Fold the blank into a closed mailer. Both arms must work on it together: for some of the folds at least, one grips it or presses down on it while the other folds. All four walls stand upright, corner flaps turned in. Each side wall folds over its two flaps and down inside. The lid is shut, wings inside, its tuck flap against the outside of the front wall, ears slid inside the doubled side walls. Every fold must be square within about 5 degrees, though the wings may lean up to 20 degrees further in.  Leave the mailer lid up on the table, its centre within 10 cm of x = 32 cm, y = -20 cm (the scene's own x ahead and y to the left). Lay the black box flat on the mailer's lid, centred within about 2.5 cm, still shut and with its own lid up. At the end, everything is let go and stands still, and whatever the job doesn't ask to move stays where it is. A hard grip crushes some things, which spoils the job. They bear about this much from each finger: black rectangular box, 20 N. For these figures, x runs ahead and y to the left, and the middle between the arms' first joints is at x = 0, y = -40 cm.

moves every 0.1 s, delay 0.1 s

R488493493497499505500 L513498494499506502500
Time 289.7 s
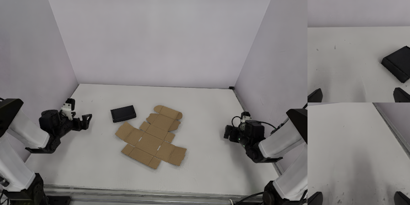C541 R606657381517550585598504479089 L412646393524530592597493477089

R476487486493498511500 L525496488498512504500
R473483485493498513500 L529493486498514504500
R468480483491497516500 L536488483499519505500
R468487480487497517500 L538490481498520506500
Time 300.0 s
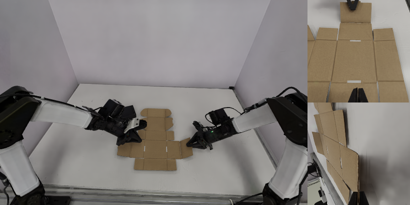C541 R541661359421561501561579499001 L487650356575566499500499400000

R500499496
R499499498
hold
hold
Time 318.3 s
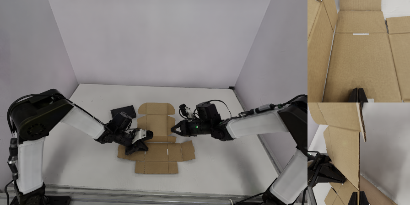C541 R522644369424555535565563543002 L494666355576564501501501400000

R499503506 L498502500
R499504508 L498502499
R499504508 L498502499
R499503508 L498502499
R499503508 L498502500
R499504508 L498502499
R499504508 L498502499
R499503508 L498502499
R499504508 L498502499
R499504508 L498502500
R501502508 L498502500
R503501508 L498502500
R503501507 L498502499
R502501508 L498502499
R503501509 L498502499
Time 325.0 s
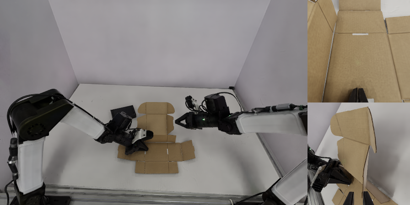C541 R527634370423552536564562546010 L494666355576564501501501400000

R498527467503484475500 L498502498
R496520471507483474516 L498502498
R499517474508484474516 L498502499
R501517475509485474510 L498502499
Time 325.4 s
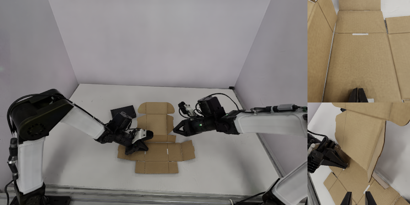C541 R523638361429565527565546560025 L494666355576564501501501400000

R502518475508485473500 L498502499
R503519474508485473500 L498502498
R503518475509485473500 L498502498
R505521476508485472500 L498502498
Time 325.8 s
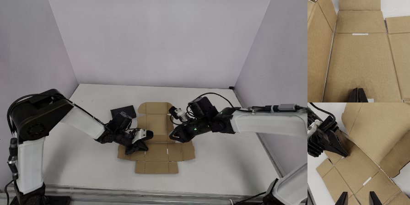C541 R520639354439576524562527574026 L494666355576564501501501400000

R506523476508485471500 L498502499
R506524477508485471500 L498502499
R506527477508485470500 L498502499
R508528477508486469500 L498502499
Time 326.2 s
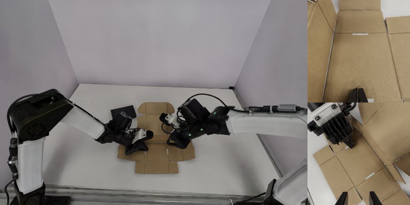C541 R516639347451584523552507585026 L494666355576564501501501400000

R508526478508486469500 L498502498
R509524478508486469500 L498502498
R510523479509486469500 L498502498
R511523479509486469500 L498502499
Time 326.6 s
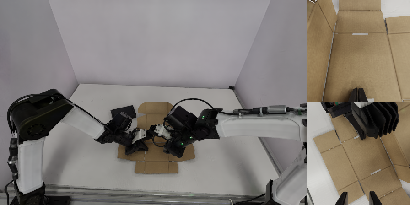C541 R513642340465590525538490592026 L494666355576564501501501400000

R512523479510486469500 L498502499
R512522480510486469500 L498502499
R512521481510485469500 L498502498
R512520482511485469500 L498502498
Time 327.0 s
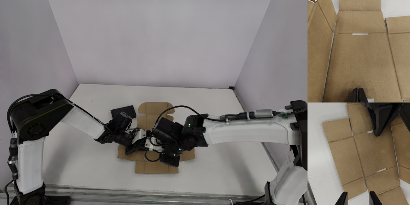C541 R510645332479593529520475595026 L494666355576564501501501400000

R513519483511485468500 L498502498
R513525489509490474500 L498502499
R512529496506494480500 L498502499
R514531502504498485500 L498502499
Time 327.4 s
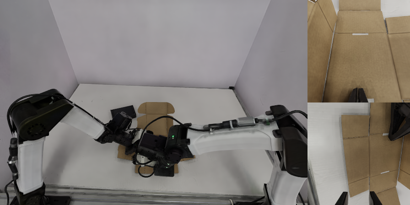C541 R507648326491594534502466594026 L494666355576564501501501400000

R512529504503500487500 L498502498
R509526504503500490500 L498502498
R508524504503500491500 L498502498
R506521504503500492500 L498502499
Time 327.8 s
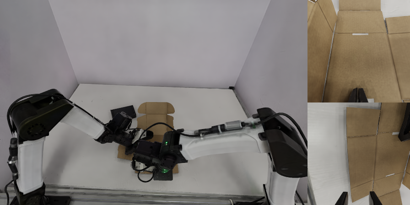C541 R507653327495594534501466594026 L494666355576564501501501400000

R507520503502500492500 L498502499
R507521503502500492500 L498502499
R507520503502500492500 L498502498
R507517503502500493500 L498502498
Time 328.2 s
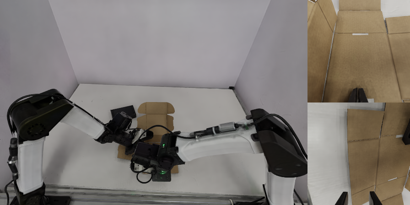C541 R506656327495594535501465594026 L494666355576564501501501400000

R508515503502500493500 L498502498
R509512502502500493500 L498502499
R510512502502500493500 L498502499
R511512502502500492500 L498502499
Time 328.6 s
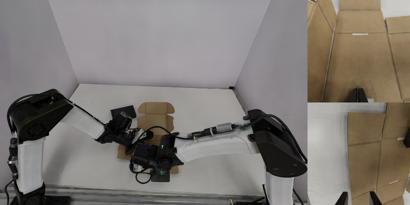C541 R505657327495594535501465594026 L494666355576564501501501400000

R511512502502501492500 L498502498
R511511502502500493500 L498502498
R510507501501500494500 L498502498
R507502500501500496500 L498502499
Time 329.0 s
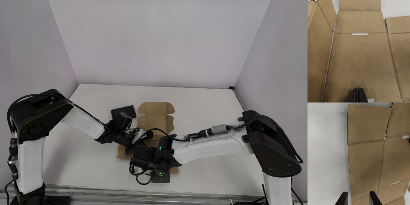C541 R507660328499593536500464593026 L494666355576564501501501400000

R506501499 L498502499
R504501499 L498502499
R502501499 L498502498
L498502499
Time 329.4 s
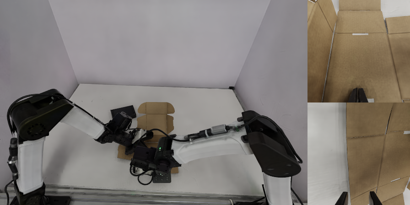C541 R508660328501593537499463593026 L494666355576564501501501400000

L498502498
L498502499
R499505499 L498502498
R499509499 L498502498
R498511499500501501500 L498502498
R498509500 L498502499
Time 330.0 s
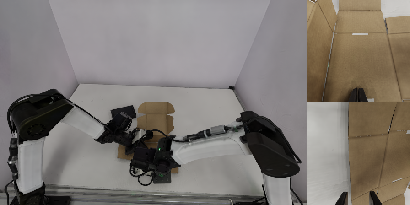C541 R508661328502593536498464593026 L494666355576564501501501400000

R498509500 L498502499
R499510500500502501500 L498502499
R500513500 L498502498
R500514500 L498502498
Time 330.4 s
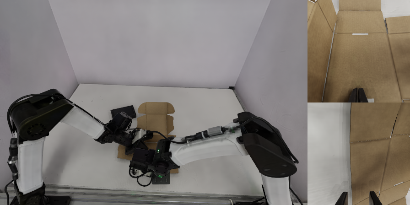C541 R508663328502593536498464593026 L494666355576564501501501400000

R500510500 L498502498
R500506500500503502500 L498502499
R500504500500503502500 L498502499
R501503500 L498502499
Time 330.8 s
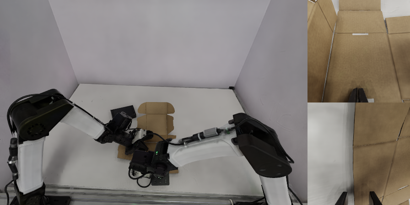C541 R507665328502593536498464593026 L494666355576564501501501400000

R501503500 L498502499
R501503500 L498502498
R501503500 L498502499
R502503499 L498502498
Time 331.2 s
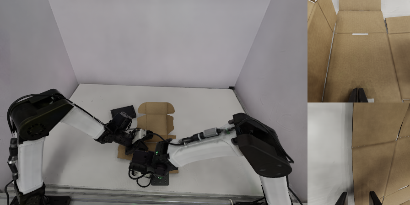C541 R507665328502593536500464593026 L494666355576564501501501400000

L498502499
L498502498
L498502499
L498502499
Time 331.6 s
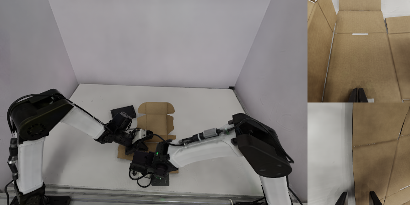C541 R508666328502593537501463593026 L494666355576564501501501400000

R500500500 L498502498
R500499501 L498502498
R500499505 L498502498
R500499508 L498502499
R500499512 L498502499
R499499513 L498502498
R499499513 L498502498
R499499513 L498502499
R499499509 L498502499
R498499505 L498502499
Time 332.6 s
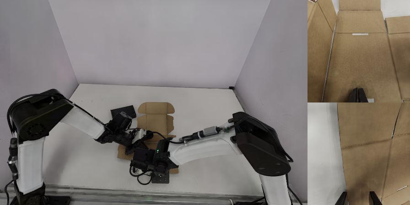C541 R508666330502593537502463593026 L494666355576564501501501400000

R498499504 L498502498
R498496503 L498502498
R499492502 L498502498
R498489502 L498502499
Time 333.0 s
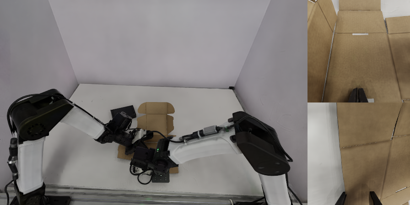C541 R508666331502593536500464593026 L494666355576564501501501400000

R498486501 L498502499
R498487501 L498502499
R499488501 L498502498
R499490501 L498502498
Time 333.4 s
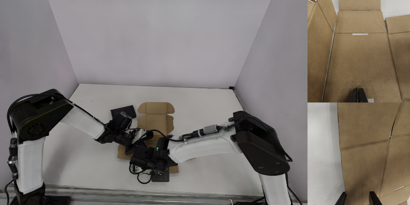C541 R508665331503593536500464593026 L494666355576564501501501400000

R499490501 L498502499
R499490501 L498502499
R499490501 L498502499
R498491501 L498502498
R498491501 L498502498
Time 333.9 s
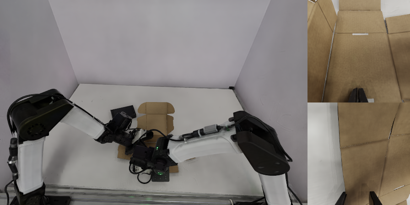C541 R508664331503593536499464593026 L494666355576564501501501400000

R498492501 L498502498
R498493501 L498502499
R498494501 L498502499
R498495501 L498502499
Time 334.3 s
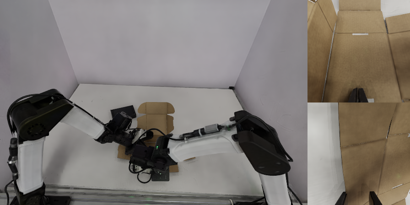C541 R508663331503593536500464593026 L494666355576564501501501400000

R499498501 L498502499
L498502498
L498502498
L498502499
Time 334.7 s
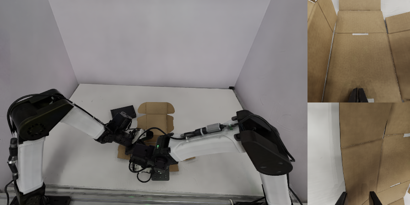C541 R507662331502593536500464593026 L494666355576564501501501400000

R500501495 L498502499
R500501489 L498502499
R500501489 L498502498
R501501491 L498502498
R501506492 L498502498
R502512494 L498502499
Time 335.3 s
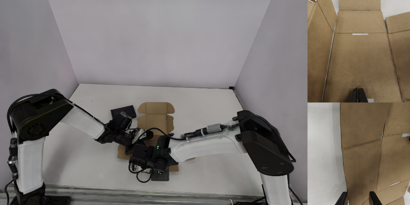C541 R507661330501593537501463593026 L494666355576564501501501400000

R503512495 L498502499
R503512496 L498502498
R504510500 L498502498
R504508504 L498502498
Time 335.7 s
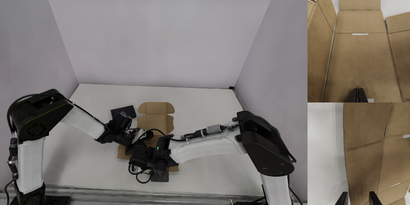C541 R507662330501593537502463593026 L494666355576564501501501400000

R504505506 L498502499
R503501505 L498502499
R503498507 L498502499
R503494508 L498502498
R502490511 L498502498
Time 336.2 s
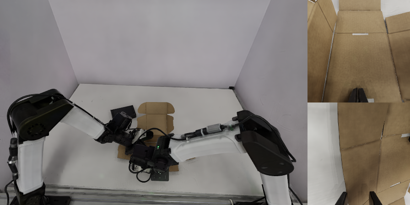C541 R507662331501593537502463593026 L494666355576564501501501400000

R501487515 L498502499
R501486520 L498502499
R501487521 L498502499
R502490518 L498502498
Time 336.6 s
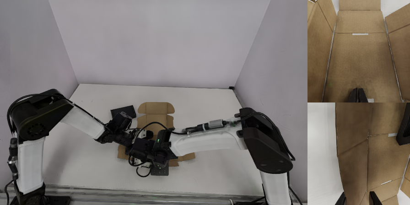C541 R507658336501593537503463593026 L494666355576564501501501400000

R502493512499497498500 L498502498
R502496509499497498500 L498502498
R501497509499497498500 L498502499
R501497510499497499500 L498502499
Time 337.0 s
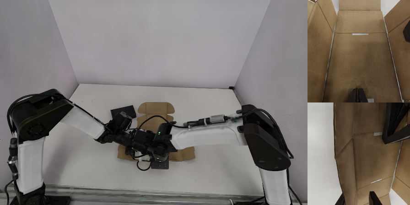C541 R507656339502593537502463593026 L494666355576564501501501400000

R500498511 L498502499
R500499510 L498502498
R499499507 L498502498
R499500504 L498502498
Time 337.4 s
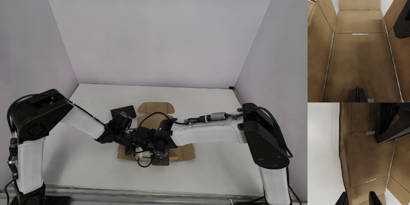C541 R507655342501593538502462593026 L494666355576564501501501400000

R500502502498498499500 L498502499
R499502501498498499500 L498502499
R499502501 L498502499
R499503500 L498502498
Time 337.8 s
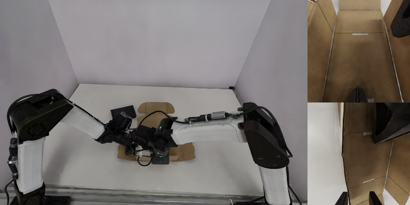C541 R507654343501593538501462593026 L494666355576564501501501400000

R500504499 L498502498
R501505498 L498502498
R501505498 L498502499
R501504499 L498502499
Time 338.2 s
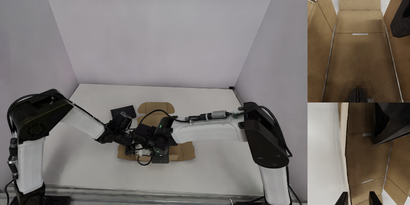C541 R507654343501593537500463593026 L494666355576564501501501400000

R501504499 L498502499
R501504500 L498502498
R501504500 L498502499
R501504500 L498502498
R501503500 L498502498
R501502500 L498502498
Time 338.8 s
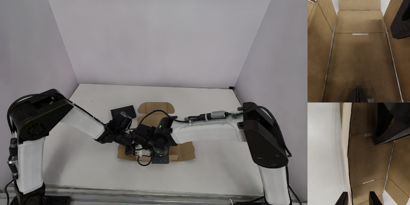C541 R507655343501593536500464593026 L494666355576564501501501400000

L498502499
L498502499
L498502499
R500500502 L498502498
R500500503 L498502498
R500500503 L498502498
L498502499
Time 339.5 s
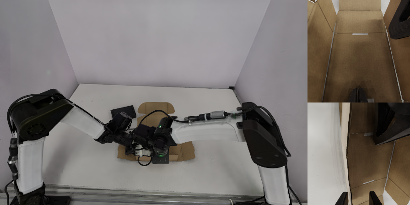C541 R508655343502593536500464593026 L494666355576564501501501400000

L498502499
L498502499
L498502498
L498502498
L498502498
L498502499
L498502499
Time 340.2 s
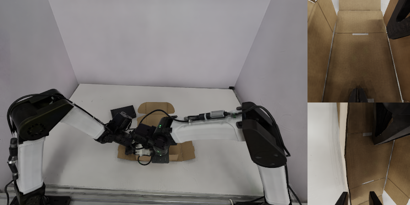C541 R507655343501593536500464593026 L494666355576564501501501400000

L498502498
R500482497 L498502498
R500463494 L498502498
R500464494 L498502499
R502473493 L498502499
R513487491497499506500 L498502499
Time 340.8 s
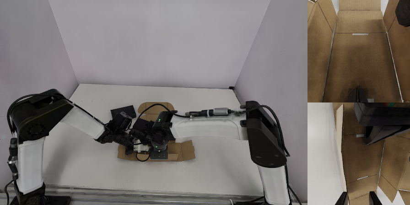C541 R506649344502593536500464593026 L494666355576564501501501400000

R519491489494498514500 L498502498
R521492488492497522500 L498502498
R516489491491496527500 L498502498
R508490495492495531474 L498502499
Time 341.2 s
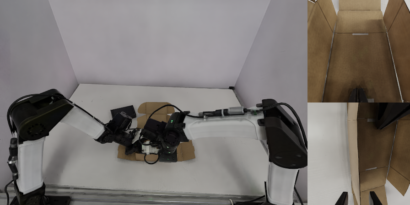C541 R516649340492595529503471596026 L494666355576564501501501400000

R504494492491494531474 L498502499
R504496490491493531488 L498502499
R503494490491492532500 L498502498
R503492490492492533500 L498502498
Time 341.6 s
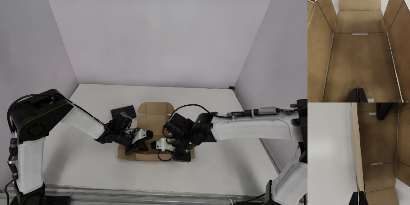C541 R522650339470593519507482598000 L494666355576564501501501400000

R503491489492492533500 L498502499
R502490488492491533500 L498502499
R502490488492490533500 L498502499
R503490487492490533500 L498502498
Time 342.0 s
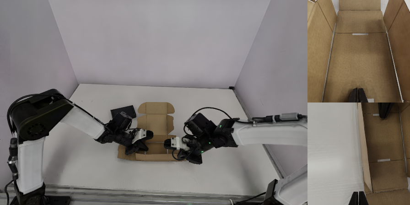C541 R529651337447584510508493599000 L494666355576564501501501400000

R504489486492490534500 L498502498
R501492489496491527500 L498502498
R497494492499491520500 L498502498
R493495495502492514500 L498502499
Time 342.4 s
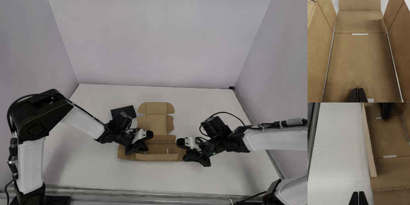C541 R533653336430572502506503600000 L494666355576564501501501400000

R494499496502493510500 L498502499
R499505495500495507500 L498502499
R501508494500496505500 L498502498
R502508494500497505500 L498502498
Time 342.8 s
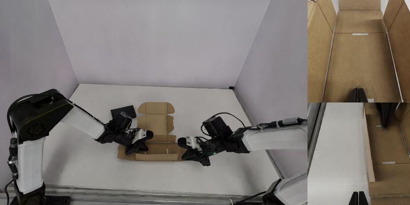C541 R532653337427568502503501600000 L494666355576564501501501400000

R502507495500497505500 L498502499
R501506495500497505500 L498502499
R500503495500497504500 L498502499
R499500493500497504500 L498502498
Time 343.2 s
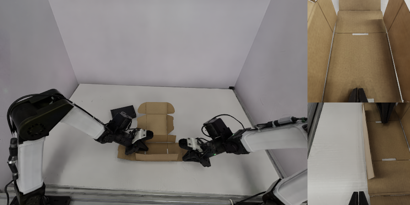C541 R533656337427568502503501600000 L494666355576564501501501400000

R499499492499497504500 L498502498
R499499492499497504500 L498502498
R499499492499497504500 L498502499
R499499493499497503500 L498502499
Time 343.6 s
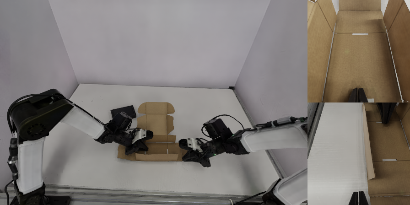C541 R533656336426567501502501600000 L494666355576564501501501400000

R499499496500498503500 L498502499
R499498499 L498502498
L498502498
L498502499
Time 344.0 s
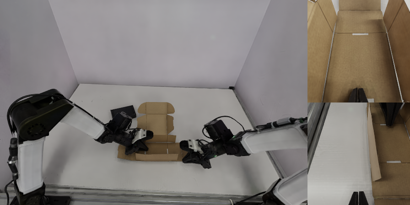C541 R533655335424565499500501600000 L494666355576564501501501400000

L498502499
L498502499
L498502498
R495505502 L498502498
R489509505 L498502498
R483514507 L498502499
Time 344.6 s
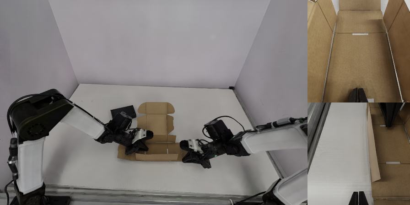C541 R532656336424564499500501600000 L494666355576564501501501400000

R479516508 L498502499
R481508516 L498502499
R485499526502502501500 L498502498
R487494533503503501500 L498502498
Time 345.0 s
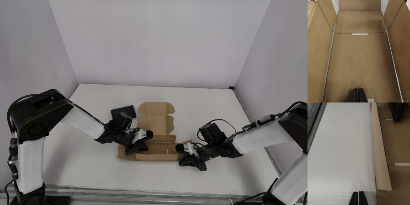C541 R529662337425565496498504600000 L494666355576564501501501400000

R488494533503503500500 L498502498
R492498522 L498502499
R491500517 L498502499
R491502514 L498502499
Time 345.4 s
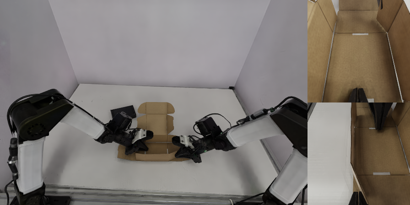C541 R526660344423564500500501600000 L494666355576564501501501400000

R489501515 L498502498
R492501512 L498502498
R492501509 L498502498
R492501507 L498502499
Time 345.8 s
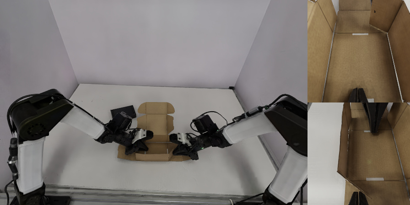C541 R524660347423564500500501600000 L494666355576564501501501400000

R489501507 L498502499
R488501506 L498502499
R487501506 L498502498
R489502505 L498502499
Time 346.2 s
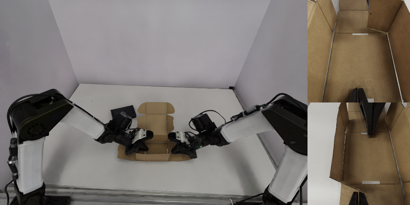C541 R522660349423564500500500600000 L494666355576564501501501400000

R491502504 L498502498
R494502504 L498502499
R495501504 L498502498
R495501504 L498502499
